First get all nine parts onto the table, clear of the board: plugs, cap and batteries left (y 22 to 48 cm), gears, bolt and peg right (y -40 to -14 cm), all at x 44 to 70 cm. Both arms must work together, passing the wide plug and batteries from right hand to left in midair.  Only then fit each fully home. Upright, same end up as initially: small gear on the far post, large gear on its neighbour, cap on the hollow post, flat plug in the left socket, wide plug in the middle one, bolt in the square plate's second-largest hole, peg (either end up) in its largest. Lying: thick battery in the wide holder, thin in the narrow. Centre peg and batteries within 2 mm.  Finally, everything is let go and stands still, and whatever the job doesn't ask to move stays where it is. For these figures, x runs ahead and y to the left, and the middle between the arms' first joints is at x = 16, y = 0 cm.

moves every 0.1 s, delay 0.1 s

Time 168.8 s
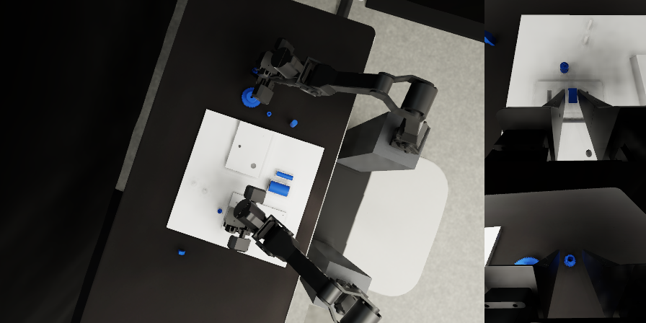C588 R510787331433567532542499591036 L495792222450585517531499595020

hold
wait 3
L500490500
L500481500
L490469493500500500511
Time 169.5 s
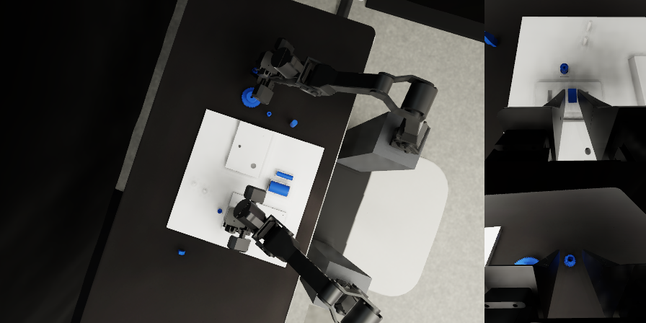C588 R510787331433567532542499591036 L495789222450585517531499595019

L481464485500499500511
L486477488500499500505
L496492496
hold
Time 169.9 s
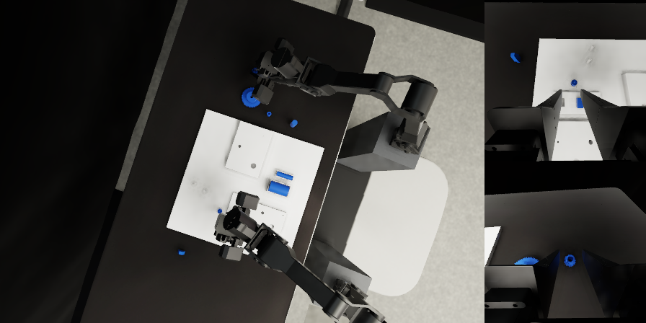C588 R510787331433567532542499591036 L490779218449585516530500595029

hold
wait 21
L491501496
L470504486499499500500
L444506470499497500500
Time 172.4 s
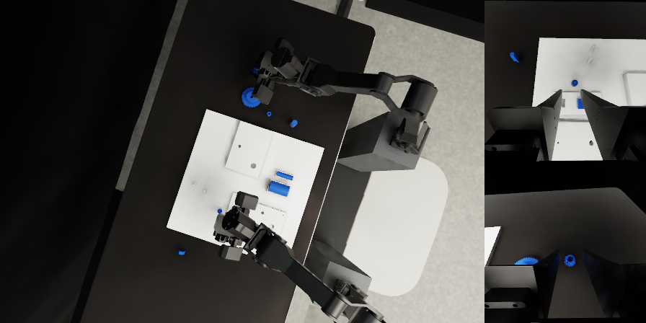C588 R510787331433567532542499591036 L488779217450585516529499596029

L427510454499496501500
L426513443500496501500
L439513444500497501500
L461508460
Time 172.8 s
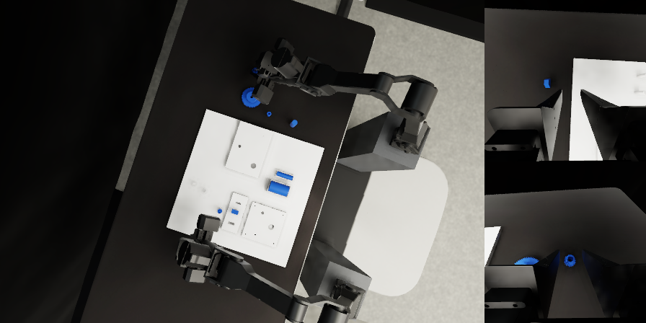C588 R510787331433567532542499591036 L461784198449585513524500597029

L484504483
L496500498
L500500502
hold
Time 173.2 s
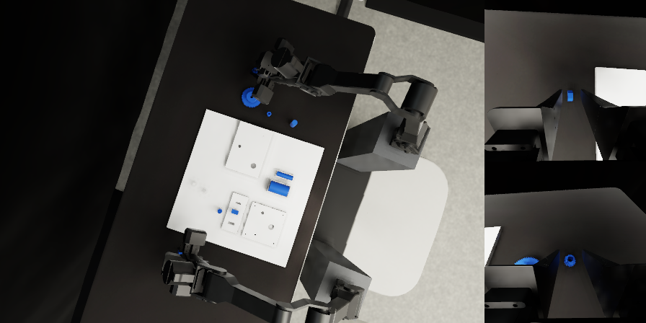C588 R510787331433567532542499591036 L454786192449585513524500597029

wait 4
L500506500500499500500
L500511500
L499513499500498500500
L499512499
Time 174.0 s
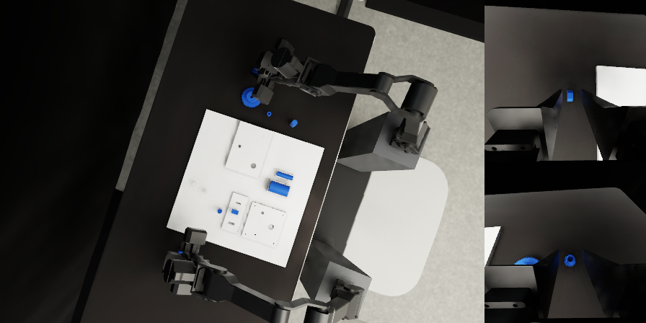C588 R510787331433567532542499591036 L455789192449585513523499597029

L500509500
L500507500
L500503501
hold
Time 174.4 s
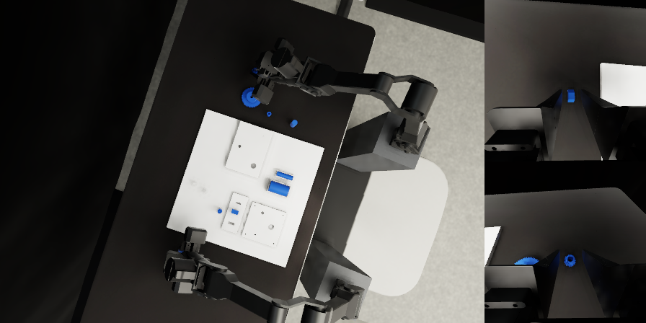C588 R510787331433567532542499591036 L454792192449585512522499598029

L500501500499499500471
L500500500499499500471
L500500499500500500485
L499500500500500500494
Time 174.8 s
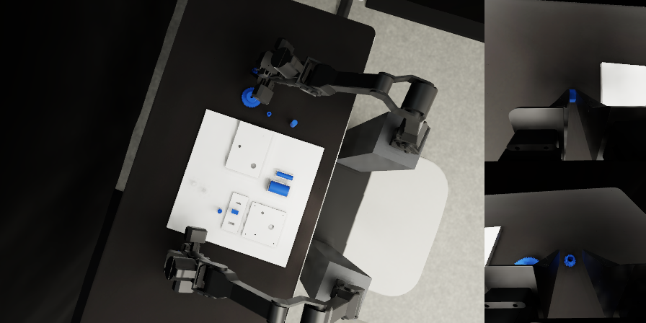C588 R510787331433567532542499591036 L455792192448585511521500598007

L500501499500500500494
L500499500500500500494
L501499500
L500497500
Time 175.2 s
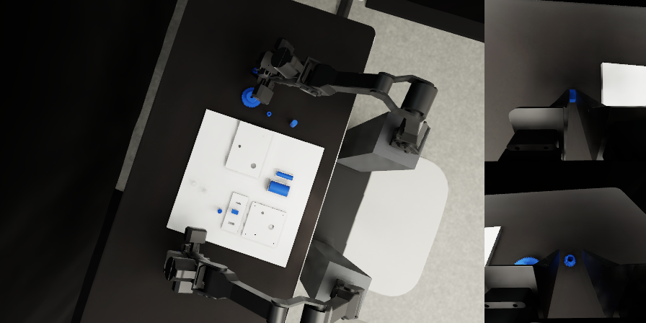C588 R510787331433567532542499591036 L455792191449585511521500598007

L500495500
L500493500
L507485505
L514478508
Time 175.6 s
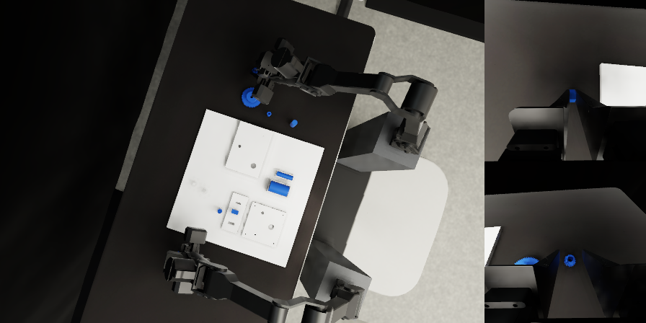C588 R510787331433567532542499591036 L455790192449585511521500598007

L511484507
L503495502
hold
hold
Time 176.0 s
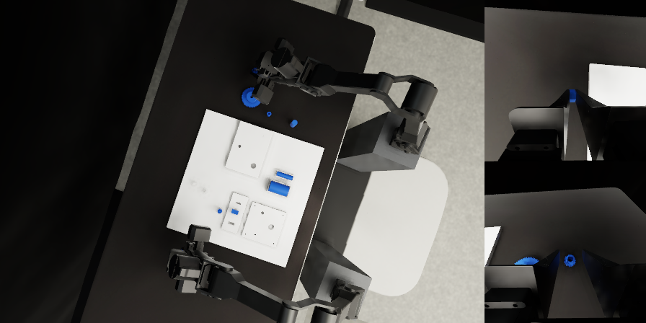C588 R510787331433567532542499591036 L458785194449585512522500598007

hold
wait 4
L507499506500501500494
L526500523500503500494
L550502538500504499494
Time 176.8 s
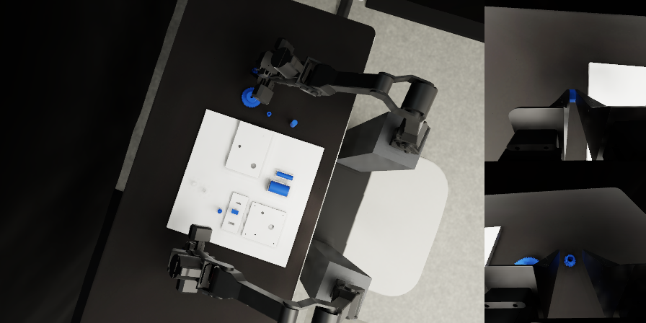C588 R510787331433567532542499591036 L460785195449585512522500597007

L567504545501505499494
L571505538501505500494
L563507527500505500494
L542505514
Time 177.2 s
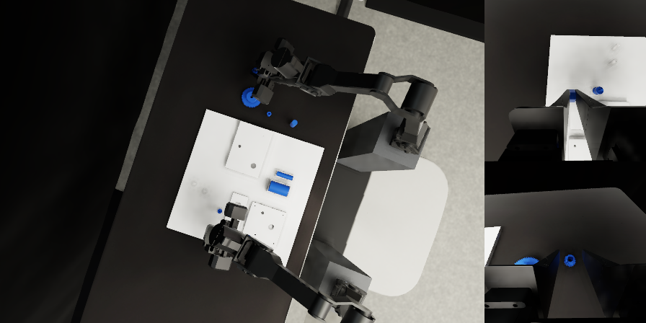C588 R510787331433567532542499591036 L485786211450585516529500596007

L517502505
L503500500
hold
hold
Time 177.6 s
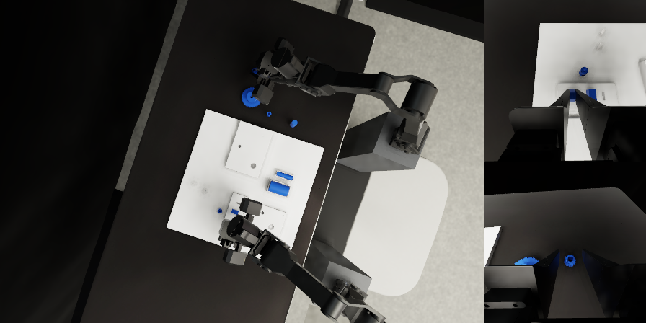C588 R510787331433567532542499591036 L492787214450585516531500595007

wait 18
L500502500
L501504499
L501505499
L501504499
L500503499
L500503499
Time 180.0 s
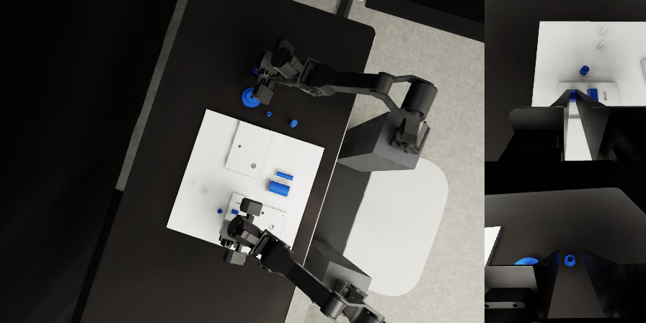C588 R510787331433567532542499591036 L493788213450585516531500595007

L500503500
L500503500
L500503500
L500503500
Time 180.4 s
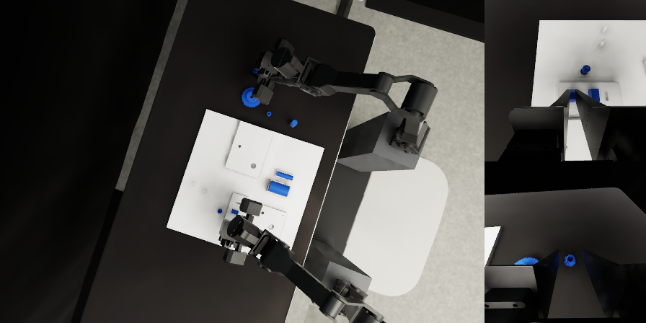C588 R510787331433567532542499591036 L492789213450585516531500595007

L501503500
L501503500
L500504499
L500505499
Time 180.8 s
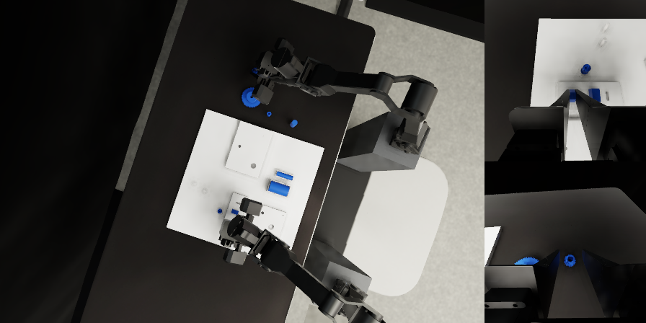C588 R510787331433567532542499591036 L492790213450585516531500595007

L500504499
L500503500
L500502500
L500503500
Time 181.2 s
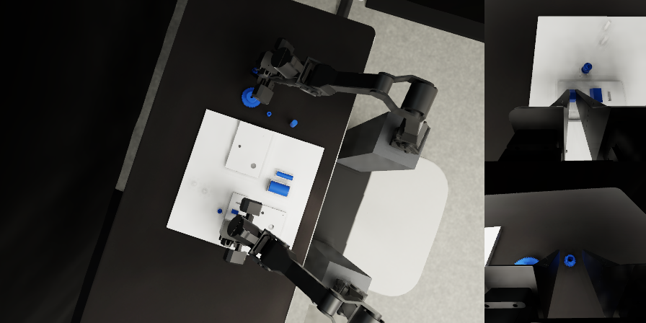C588 R510787331433567532542499591036 L492791213450585516531500595007

L500503500
hold
L501502500
L501502499
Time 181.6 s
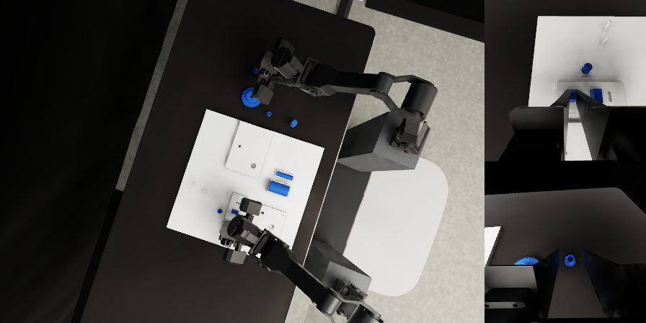C588 R510787331433567532542499591036 L492791213449585517531500595007

L500500500
hold
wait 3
L500500499500500500514
L500501499500500500509
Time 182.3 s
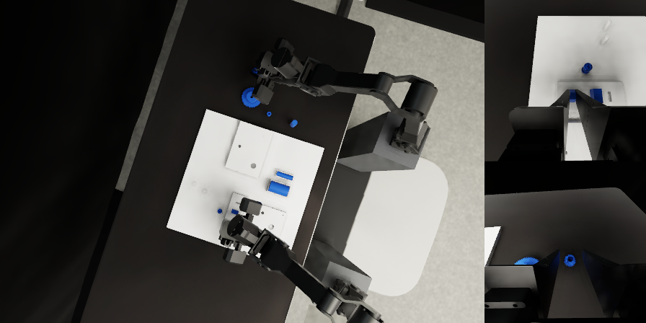C588 R510787331433567532542499591036 L492791213450585516531500595007

L500500500500500500508
L500500500500500500495
L500499500500500500505
hold
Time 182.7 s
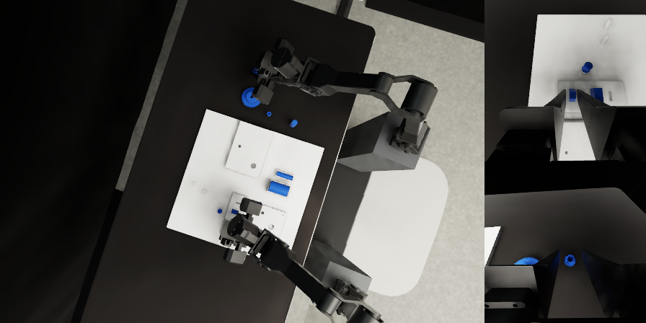C588 R510787331433567532542499591036 L492791213450585516531500595016

hold
hold
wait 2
L500490500
L500480500
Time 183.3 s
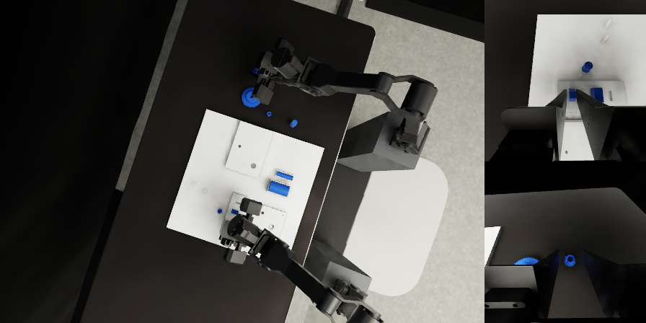C588 R510787331433567532542499591036 L493791213450585516531500595015

L499475492500499501535
L498476484500498501535
L498486487500498500521
L499495496
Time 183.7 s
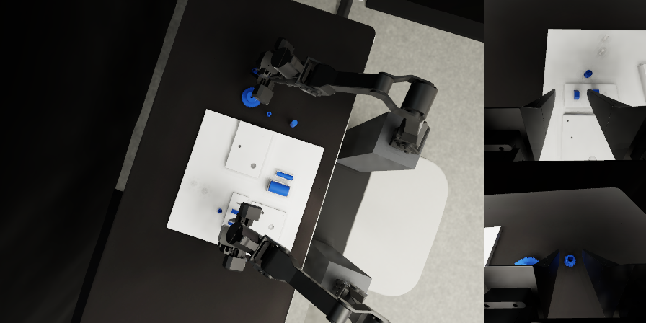C588 R510787331433567532542499591036 L492782210449584515529500596050

hold
hold
hold
L497497492500499500500
L490488471500496501500
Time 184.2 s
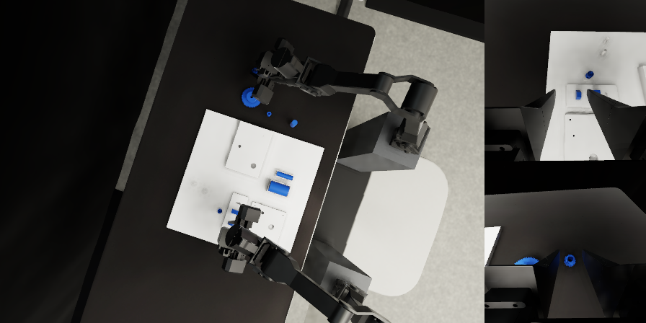C588 R510787331433567532542499591036 L491781209449585515528500596050

L483476445501492501500
L482467428501490502500
L488466424500490503500
L496471434499492503500
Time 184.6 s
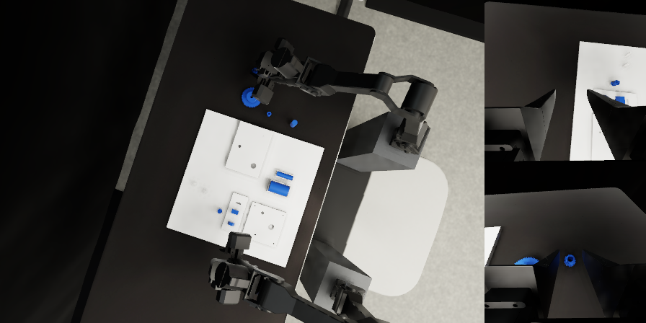C588 R510787331433567532542499591036 L485771187446583510517499599050

L501481457500495502500
L501492482
L501499497
hold
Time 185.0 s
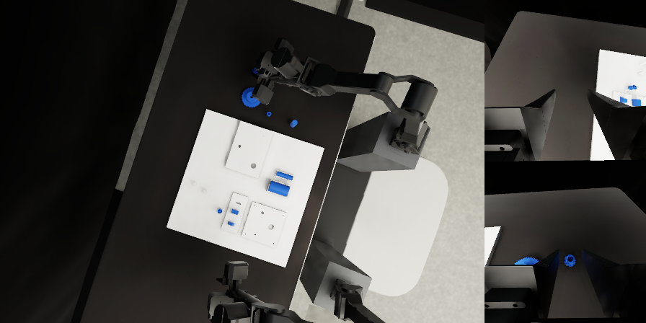C588 R510787331433567532542499591036 L485765172443582507511500599050

hold
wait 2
R500505500
R499509500
R499511500
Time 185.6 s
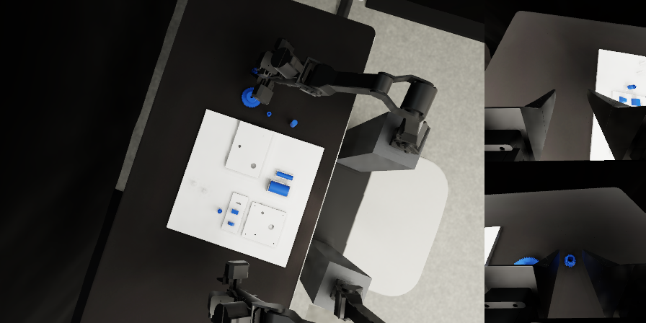C588 R510788332433567532542499591036 L485765172443582507512500599050

R500508500
R500506500
R500504500
R500502500
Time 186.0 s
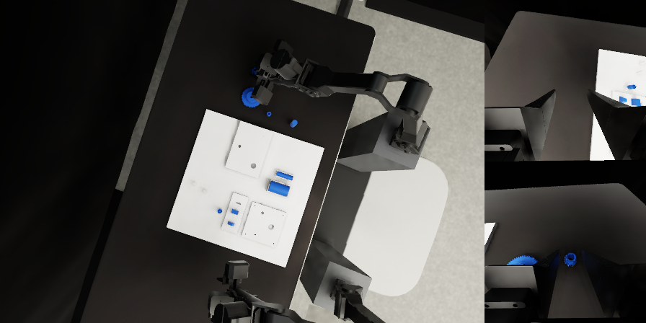C588 R510791332433567532542499591036 L485765172443582507512500599050

R500501500500500500472
R500500500500500500472
R501500500500500500486
hold
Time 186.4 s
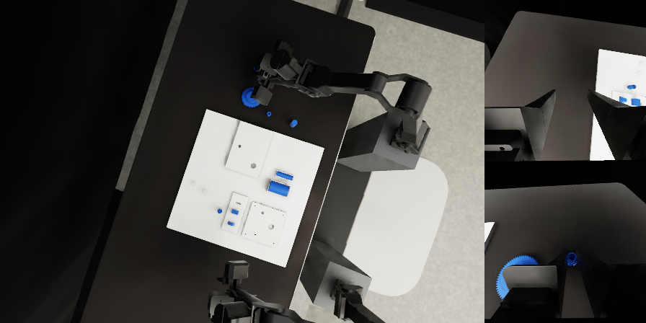C588 R510791332433567532542499591012 L485765172443582507512500599050

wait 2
R500499499
R500497499
R500495500
R500494501
R495485493500498500490
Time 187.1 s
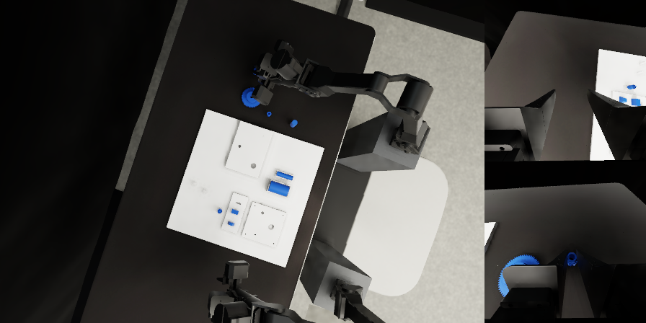C588 R510790331433567532542499591012 L485765172443582507512500599050

R492478486500497500490
R494484489
R498494497
hold
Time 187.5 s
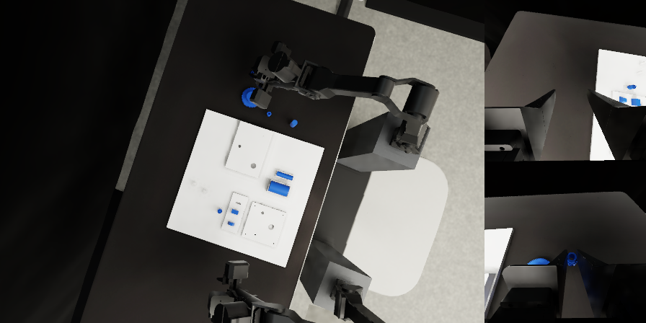C588 R508784328432567530539499592012 L485765172443582507512500599050

hold
hold
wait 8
R496500497500499500490
R486499489500496500490
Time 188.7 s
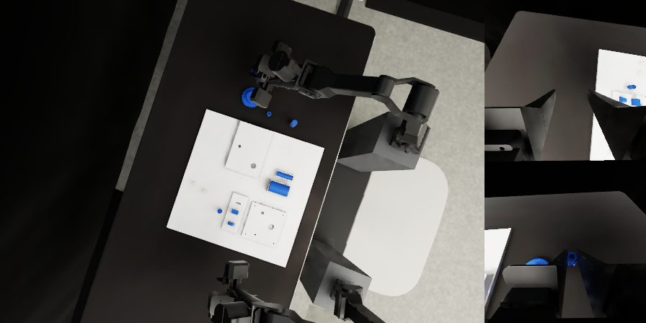C588 R508784328432567530540499592012 L485765172443582507512500599050

R470496477500493501490
R457494464500490501490
R449494452500487500490
R445494439500485500490
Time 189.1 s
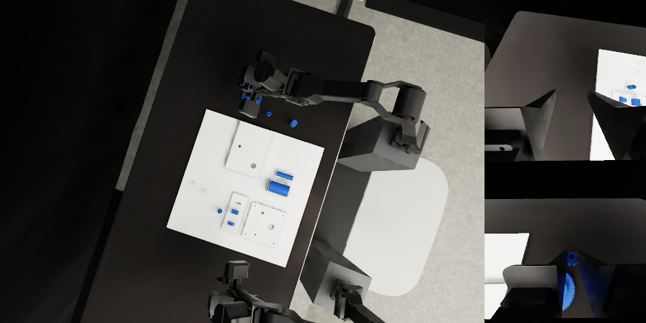C588 R495784317429567523530499596012 L485765172443582507512500599050

R445495427500483500490
R448496419500483501490
R453496412500482501490
R462498410500483500490
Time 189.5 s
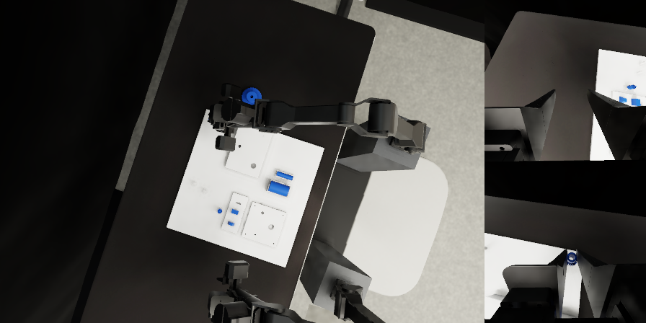C588 R474783288426567506507499600012 L485765172443582507512500599050

R472499413500484500490
R480501419500486500490
R487501431500488501490
R493500448500491501490
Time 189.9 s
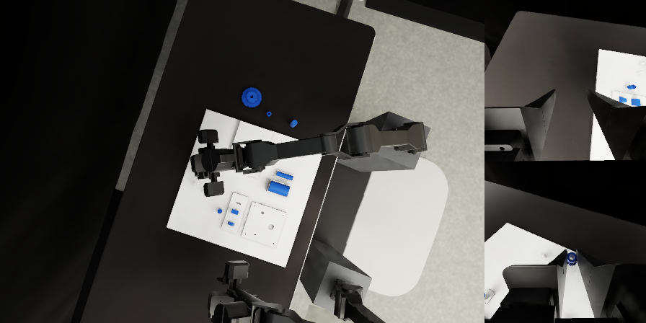C588 R464784253427567490486499599012 L485765172443582507512500599050

R497500468500494500490
R499500488
R499498498
hold
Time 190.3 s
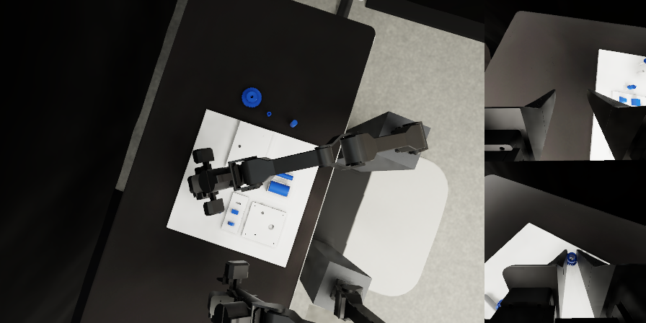C588 R463784243428567485479499598012 L485765172443582507512500599050

hold
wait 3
R500502499
R501504499
R501504499
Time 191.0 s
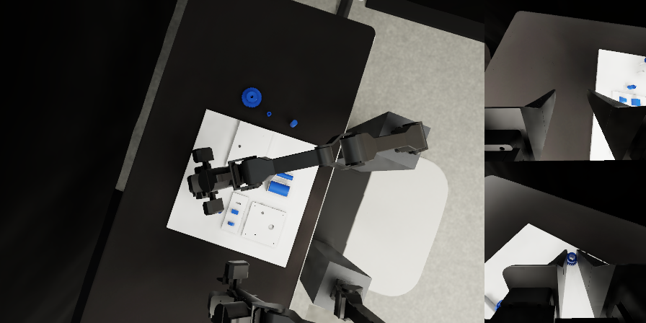C588 R463784243427567485479499598012 L485765172443582507512500599050

R501504500
hold
R500502500
R500502500
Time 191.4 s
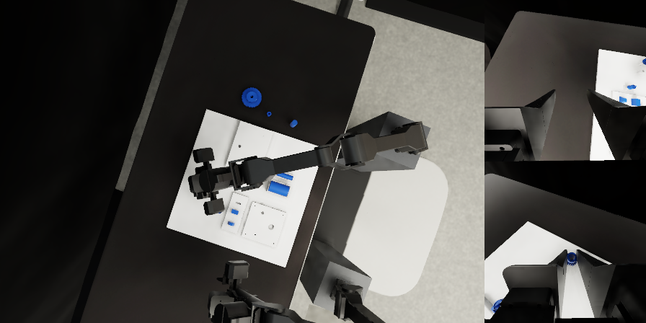C588 R463785243427567485479499598012 L485765172443582507512500599050

R500502500
R500502500
R500502500
R500502500
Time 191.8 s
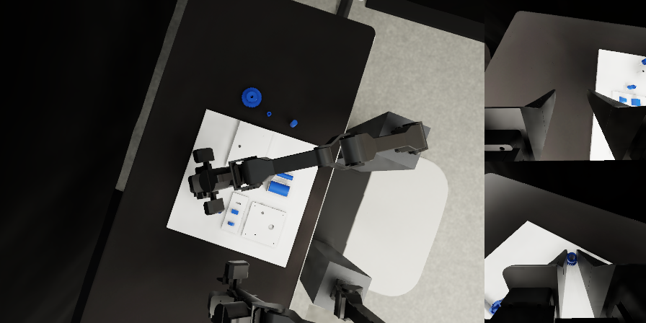C588 R463786243427567485479499598012 L485765172443582507512500599050

R500503500
R500504500
R500504500
R500504500
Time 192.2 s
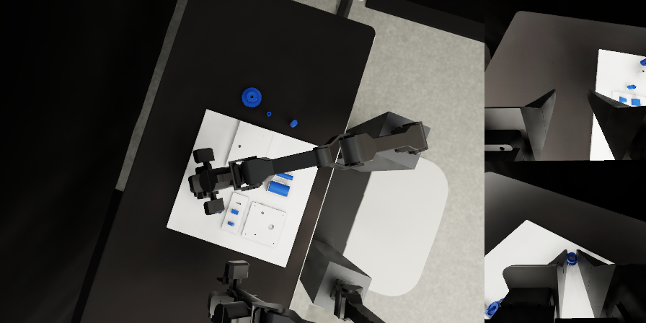C588 R463787243427567485479499598012 L485765172443582507512500599050

R500504500
R500504500
R500503500
R500504500
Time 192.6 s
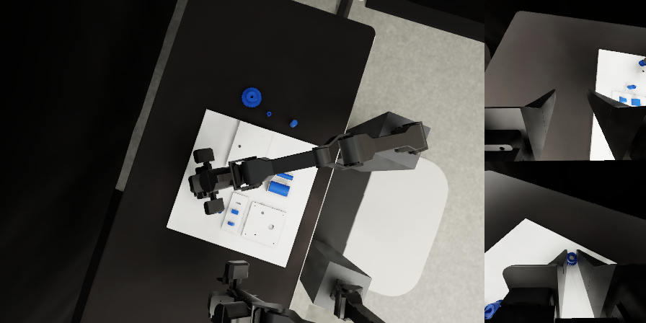C588 R463788243427567485479499598012 L485765172443582507512500599050

R500503500
R501504500
R501504500
R500504500
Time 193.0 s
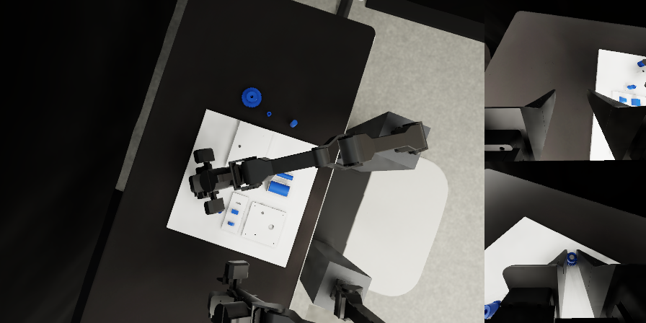C588 R463790243427567485479499598012 L485765172443582507512500599050

R500503500
R500503500
R501504500
R501504500
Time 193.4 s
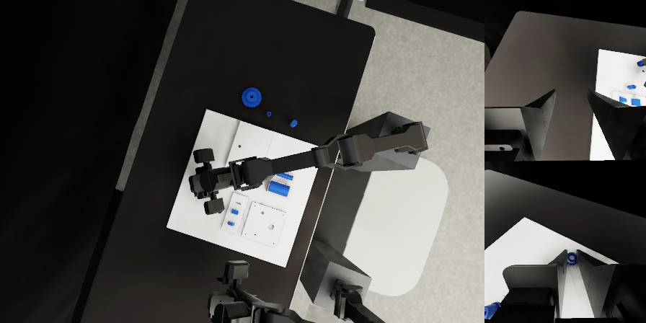C588 R463790242427567485479499598012 L485765172443582507512500599050

R500500500
hold
hold
hold
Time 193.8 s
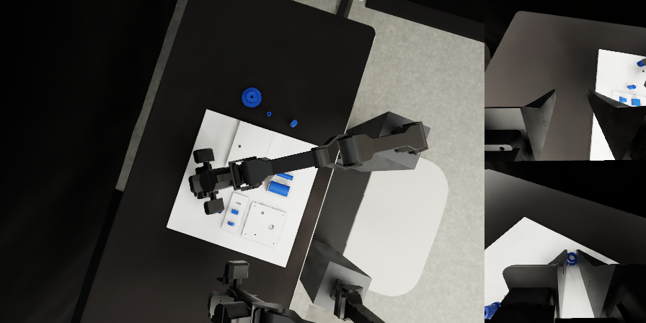C588 R463790242427567485479499598012 L485765172443582507512500599050

hold
R500501500500500500514
R500501500500500501510
R500501500500500500509
hold
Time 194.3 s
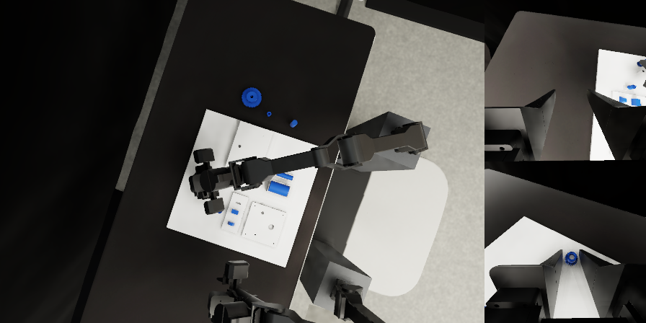C588 R463790243427567485479499598022 L485765172443582507512500599050

hold
hold
hold
hold
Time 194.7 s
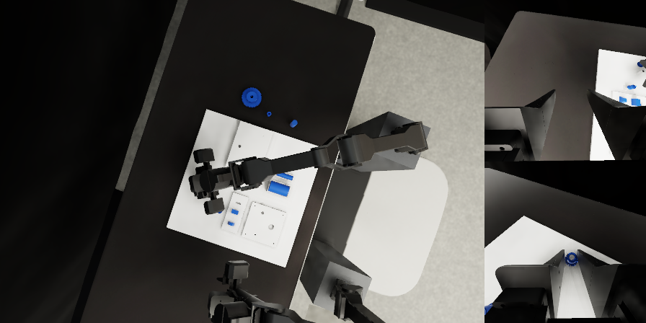C588 R463791243427567485479499598019 L485765172443582507512500599050

R500493500
R500487500
R505480507500501500533
R510477514500503500533
R507486510500502500520
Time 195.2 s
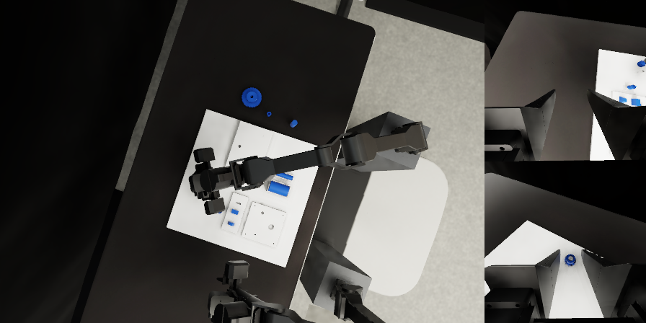C588 R464785244427567486480499598044 L485765172443582507512500599050

R502496504
hold
hold
hold
